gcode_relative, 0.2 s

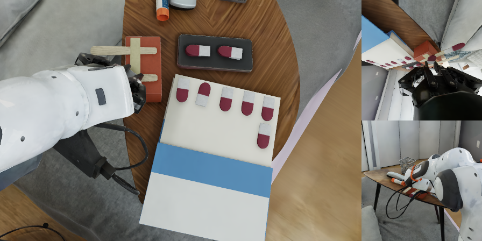R 532 -380 63, 56 -27 -78, 51 85 7, 25. Camera 299 -480 629, 27 0 -96, 10 -99 3

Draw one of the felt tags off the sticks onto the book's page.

G91 G1 X-6.8 Y-20.3 Z-1.5 A0.0 B-0.3 C4.8 S0.0
